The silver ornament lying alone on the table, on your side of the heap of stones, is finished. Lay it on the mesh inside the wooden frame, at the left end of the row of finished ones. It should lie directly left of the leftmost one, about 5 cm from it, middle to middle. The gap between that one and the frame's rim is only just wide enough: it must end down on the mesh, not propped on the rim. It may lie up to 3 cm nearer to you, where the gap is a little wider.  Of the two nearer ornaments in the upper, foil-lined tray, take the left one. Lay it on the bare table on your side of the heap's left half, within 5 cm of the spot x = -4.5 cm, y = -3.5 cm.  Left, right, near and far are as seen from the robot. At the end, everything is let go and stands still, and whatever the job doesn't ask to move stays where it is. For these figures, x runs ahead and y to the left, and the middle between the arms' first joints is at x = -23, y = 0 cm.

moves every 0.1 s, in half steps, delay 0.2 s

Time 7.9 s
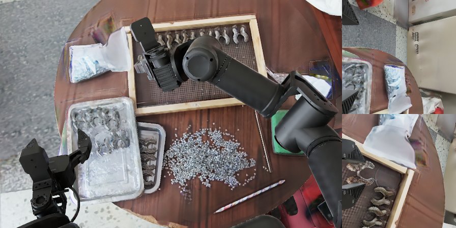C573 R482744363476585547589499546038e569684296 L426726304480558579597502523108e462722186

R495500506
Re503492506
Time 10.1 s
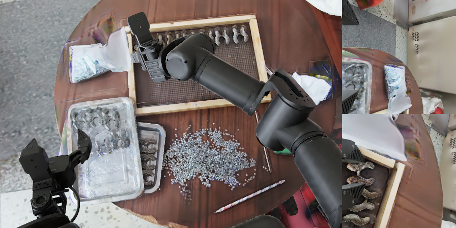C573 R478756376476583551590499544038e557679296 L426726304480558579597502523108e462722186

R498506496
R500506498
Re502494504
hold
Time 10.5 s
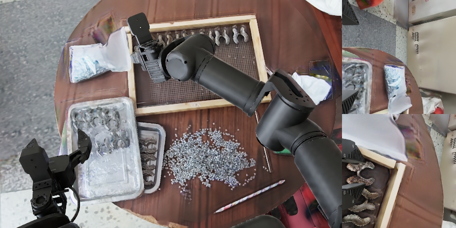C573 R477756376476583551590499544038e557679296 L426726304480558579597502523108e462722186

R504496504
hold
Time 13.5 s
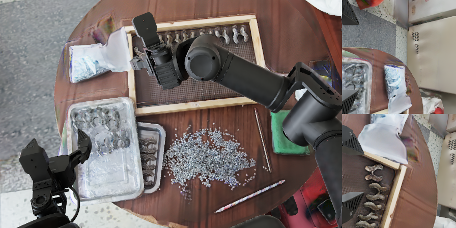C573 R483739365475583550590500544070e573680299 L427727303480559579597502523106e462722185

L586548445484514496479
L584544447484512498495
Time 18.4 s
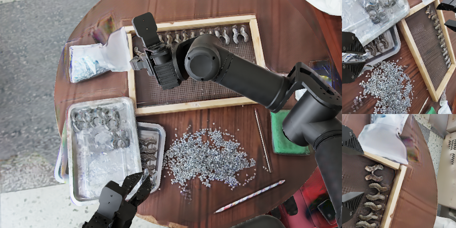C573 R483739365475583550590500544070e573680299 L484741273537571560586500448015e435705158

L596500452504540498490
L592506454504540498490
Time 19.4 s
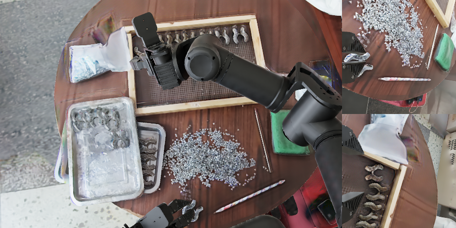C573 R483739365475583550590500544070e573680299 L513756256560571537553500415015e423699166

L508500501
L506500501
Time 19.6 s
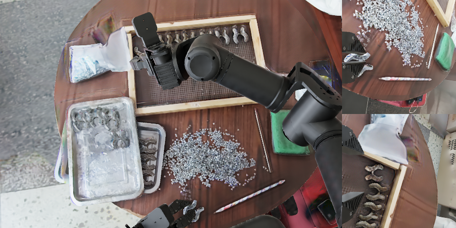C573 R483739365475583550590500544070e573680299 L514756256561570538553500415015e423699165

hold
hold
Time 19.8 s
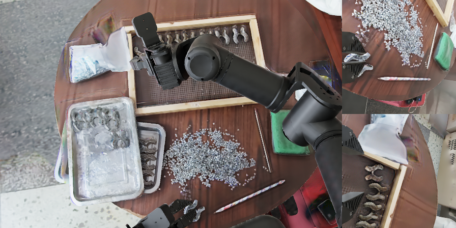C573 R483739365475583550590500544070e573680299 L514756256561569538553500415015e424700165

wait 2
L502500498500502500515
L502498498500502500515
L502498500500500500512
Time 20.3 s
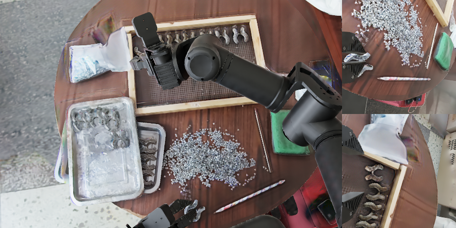C573 R483739365475583550590500544070e573680299 L514756256561569538553500415015e424700165

L500496504502500502505
L498476502
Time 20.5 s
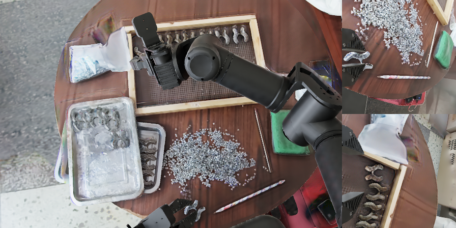C573 R483739365475583550590500544070e573680299 L515756255562569537552499415025e424700165

L496458500
L487430495
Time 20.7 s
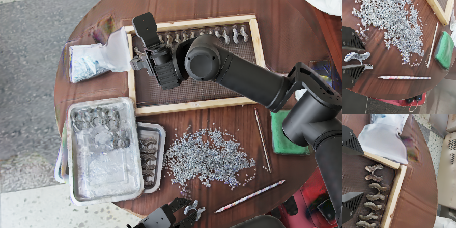C573 R483739365475583550590500544070e573680299 L514756255561570537552500415027e424700166

L479416486
L468422480504500496540
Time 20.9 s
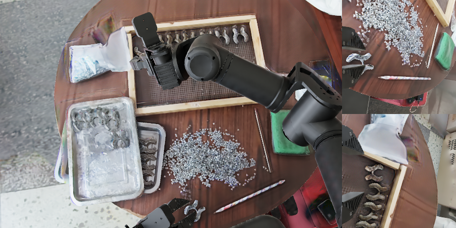C573 R483739365475583550590500544070e573680299 L513753255560571537553500415027e422698165

L464432478504500496540
L477460487502502498535
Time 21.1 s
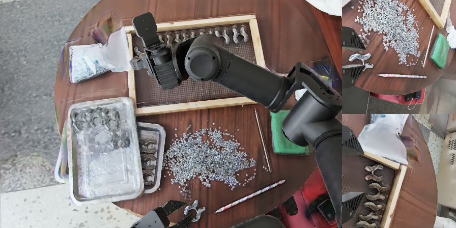C573 R483739365475583550590500544070e573680299 L509744252561570537553499415035e419693162

L496478500504502500517
L508488501502502498506
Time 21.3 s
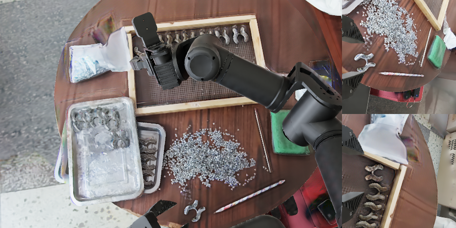C573 R483739365475583550590500544070e573680299 L506741250560570537553499415059e417689160

L508488501
L508488501
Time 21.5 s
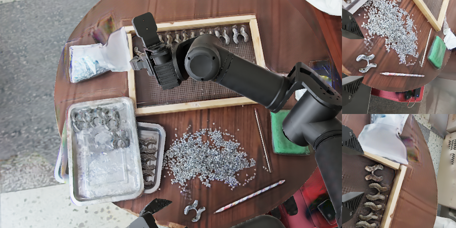C573 R483739365475583550590500544070e573680299 L505741250560571537553500415070e416688160

L508488501
L506490503
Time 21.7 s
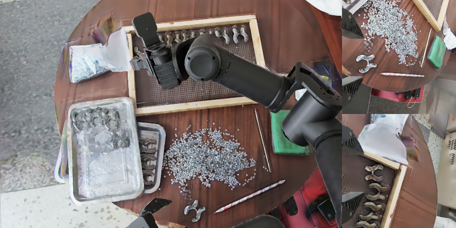C573 R483739365475583550590500544070e573680299 L505741250560571537553500415070e416688160

L504492500
L504496500
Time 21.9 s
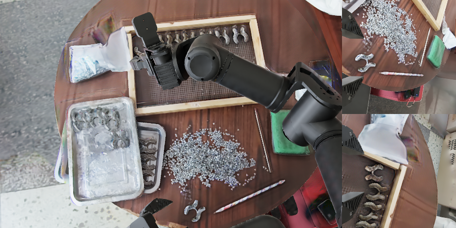C573 R483739365475583550590500544070e573680299 L506740250561570537552500415070e416688160

hold
hold
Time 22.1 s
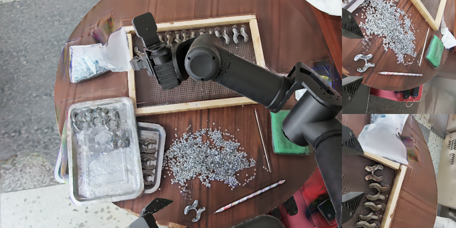C573 R483739365475583550590500544070e573680299 L506739250561570537552500415070e416688160

hold
hold
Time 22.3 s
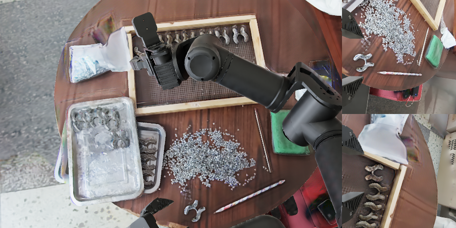C573 R483739365475583550590500544070e573680299 L506739250561570537552500415070e416688160

hold
hold
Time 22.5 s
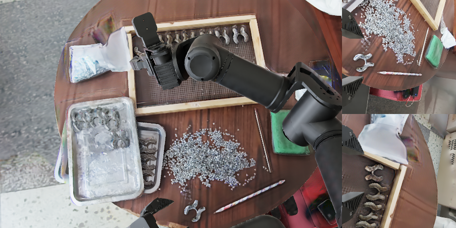C573 R483739365475583550590500544070e573680299 L506739250561570537552500415070e416688160

hold
hold
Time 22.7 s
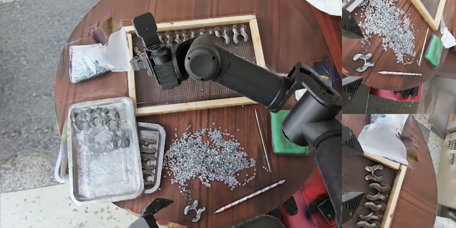C573 R483739365475583550590500544070e573680299 L506739250561570537552500415070e416688160

hold
hold
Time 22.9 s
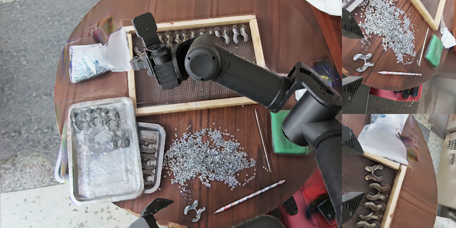C573 R483739365475583550590500544070e573680299 L506739250561570537552500415070e416688160

hold
hold
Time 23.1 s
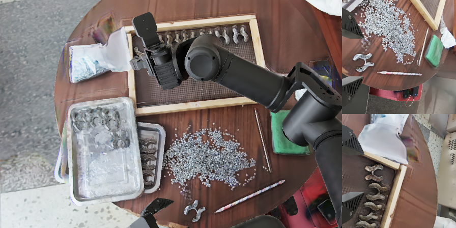C573 R483739365475583550590500544070e573680299 L506739250561570537552500415070e416688160

hold
hold
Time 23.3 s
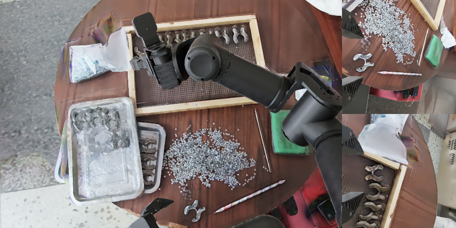C573 R483739365475583550590500544070e573680299 L506739250561570537552500415070e416688160

done
